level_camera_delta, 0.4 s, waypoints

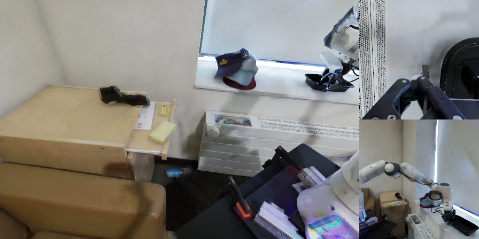R 809 415 847, 1 97 25, 7 -25 96, 51. Camera 485, 4 63 77, 100 -6 0

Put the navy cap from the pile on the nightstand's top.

R496459488500501501499
